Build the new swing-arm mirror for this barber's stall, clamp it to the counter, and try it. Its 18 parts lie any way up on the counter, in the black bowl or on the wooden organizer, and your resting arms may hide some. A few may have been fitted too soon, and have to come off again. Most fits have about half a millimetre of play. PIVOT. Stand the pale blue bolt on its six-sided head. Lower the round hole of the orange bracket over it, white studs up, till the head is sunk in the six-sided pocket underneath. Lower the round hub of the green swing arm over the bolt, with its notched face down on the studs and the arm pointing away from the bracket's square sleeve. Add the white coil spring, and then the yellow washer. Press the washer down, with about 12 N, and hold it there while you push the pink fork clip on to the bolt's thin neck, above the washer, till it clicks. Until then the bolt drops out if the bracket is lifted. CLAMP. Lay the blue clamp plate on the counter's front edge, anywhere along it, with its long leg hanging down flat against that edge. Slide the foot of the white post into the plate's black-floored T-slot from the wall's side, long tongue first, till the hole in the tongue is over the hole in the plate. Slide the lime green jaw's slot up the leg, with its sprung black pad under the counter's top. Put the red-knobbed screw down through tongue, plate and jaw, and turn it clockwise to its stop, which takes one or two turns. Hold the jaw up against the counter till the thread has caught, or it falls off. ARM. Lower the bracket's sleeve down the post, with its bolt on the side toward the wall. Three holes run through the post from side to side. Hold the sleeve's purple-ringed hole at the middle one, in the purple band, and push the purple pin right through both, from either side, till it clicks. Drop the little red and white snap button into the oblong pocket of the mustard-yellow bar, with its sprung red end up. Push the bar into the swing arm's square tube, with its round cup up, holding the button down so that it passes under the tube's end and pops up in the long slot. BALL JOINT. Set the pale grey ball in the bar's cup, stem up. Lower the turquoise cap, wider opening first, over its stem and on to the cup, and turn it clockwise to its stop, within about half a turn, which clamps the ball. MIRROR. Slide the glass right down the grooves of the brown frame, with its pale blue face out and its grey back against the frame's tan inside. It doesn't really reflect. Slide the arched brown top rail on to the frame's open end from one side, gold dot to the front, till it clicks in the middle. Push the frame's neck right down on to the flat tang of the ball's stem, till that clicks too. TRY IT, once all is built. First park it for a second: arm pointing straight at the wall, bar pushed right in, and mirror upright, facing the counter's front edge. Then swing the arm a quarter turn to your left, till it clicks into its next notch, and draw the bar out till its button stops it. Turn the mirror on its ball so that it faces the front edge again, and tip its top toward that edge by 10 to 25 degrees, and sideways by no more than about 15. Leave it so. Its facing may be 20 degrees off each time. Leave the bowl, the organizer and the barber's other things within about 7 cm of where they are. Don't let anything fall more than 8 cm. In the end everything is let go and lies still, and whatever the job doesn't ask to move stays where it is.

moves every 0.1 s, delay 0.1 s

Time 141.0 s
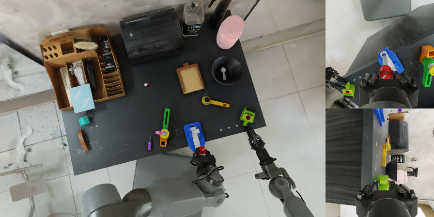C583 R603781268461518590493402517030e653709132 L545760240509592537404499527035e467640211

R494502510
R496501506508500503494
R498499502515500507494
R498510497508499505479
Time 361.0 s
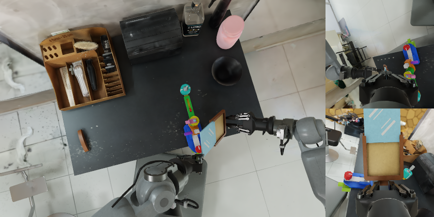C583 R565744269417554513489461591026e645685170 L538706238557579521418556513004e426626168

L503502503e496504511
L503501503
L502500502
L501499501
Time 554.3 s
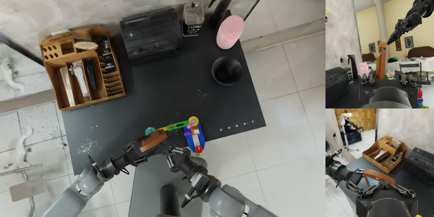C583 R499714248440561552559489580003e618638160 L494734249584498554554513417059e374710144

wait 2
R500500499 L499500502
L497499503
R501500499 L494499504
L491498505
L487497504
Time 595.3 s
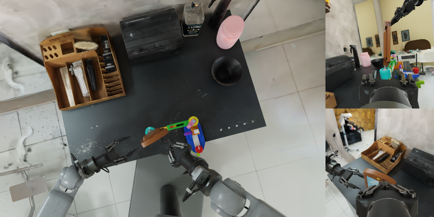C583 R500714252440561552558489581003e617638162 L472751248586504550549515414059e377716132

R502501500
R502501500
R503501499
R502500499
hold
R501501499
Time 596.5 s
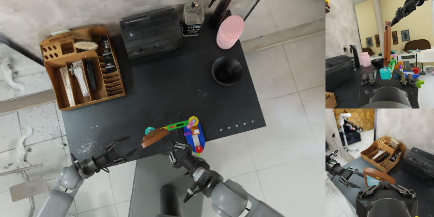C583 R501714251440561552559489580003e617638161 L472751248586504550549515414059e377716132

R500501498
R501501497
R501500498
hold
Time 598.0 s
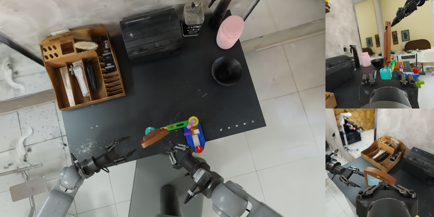C583 R501714251440561552559489580003e617637160 L472751248586504550549515414059e377716132

hold
hold
hold
hold
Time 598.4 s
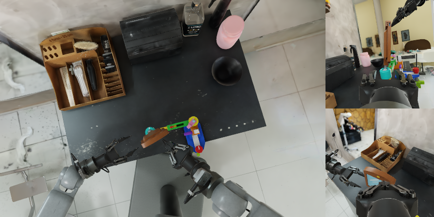C583 R501714251440561552559489580003e617637160 L472751248586504550549515414059e377716132

hold
hold
hold
hold
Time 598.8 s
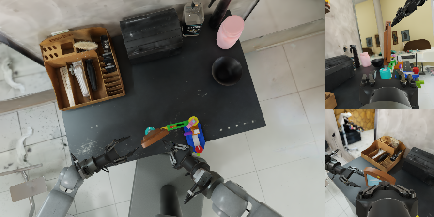C583 R501714251440561552559489580003e617637160 L472751248586504550549515414059e377716132

hold
hold
hold
hold
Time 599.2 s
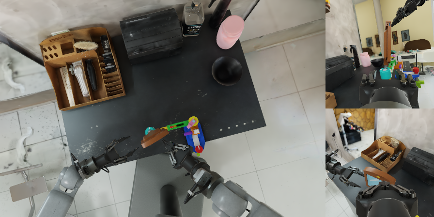C583 R501714251440561552559489580003e617638160 L472751248586504550549515414059e377716132

hold
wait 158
R504499494
R509497488
R514491485501500501527
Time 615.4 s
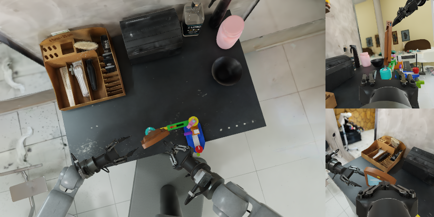C583 R503714248440561552559489580003e619638157 L472751248586504550549515414059e377716132

R515488486501500501527
R514488489500500501519
R510491493500500500505
R513488492501500500516e507502477
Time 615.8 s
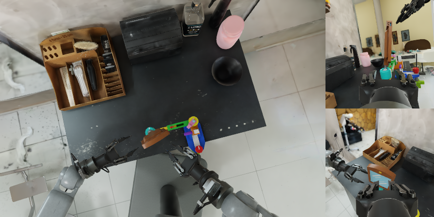C583 R508710244440561552559490580030e625641149 L472751248586504550549515414059e377716132

R518485488501500500516e509504469
R514488493501501500511
R505493499
hold
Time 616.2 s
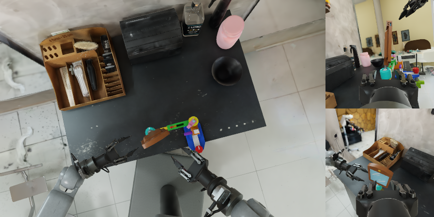C583 R512706240440560552559489580045e627642143 L472751248586504550549515414059e377716132

hold
hold
hold
hold
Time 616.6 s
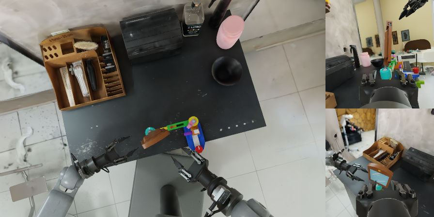C583 R512706240440560552559489580045e627642142 L472751248586504550549515414059e377716132

hold
hold
hold
hold
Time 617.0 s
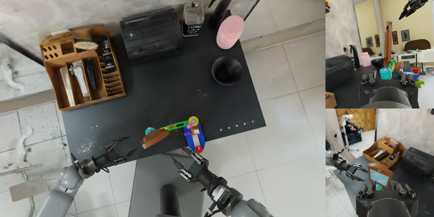C583 R512706240440560552559489580045e627642142 L472751248586504550549515414059e377716132

hold
hold
hold
hold
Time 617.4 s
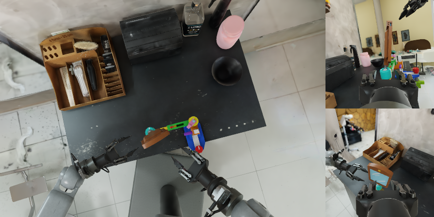C583 R512706240440560552559489580045e627642142 L472751248586504550549515414059e377716132

done
